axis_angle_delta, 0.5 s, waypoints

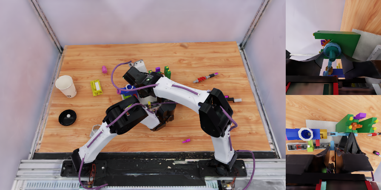R 335 21 136, 64 4 -77, 29 -94 19, 13. L 397 -46 92, 100 -3 -1, -1 -5 -100, 58. Camera -179 3 955, 51 4 -86, 1 -100 -4

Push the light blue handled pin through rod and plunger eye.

right position: -0.4 -0.2 0.3; rotation: -0.60 -0.33 -0.73 0.8; gripper: 0.0
left position: 0.1 -0.1 0.0; rotation: 0.93 0.21 0.30 1.6; gripper: 1.8
